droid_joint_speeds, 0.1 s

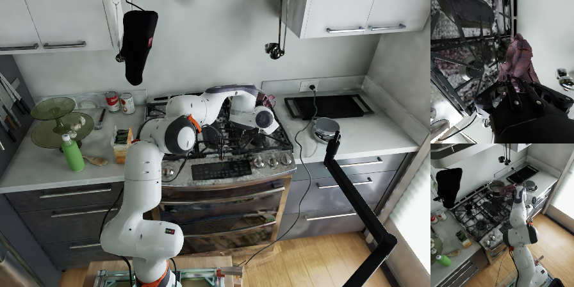R joints -6 34 -39 -91 98 140 -6, 706 -454 210, 86 -8 -50, 50 -6 86, 19. Camera -508 -210 1044, 76 -2 -65, -2 -100 0

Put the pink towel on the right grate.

[0.02, -0.09, 0.05, -0.33, 0.36, 0.13, -0.38, 1.00]
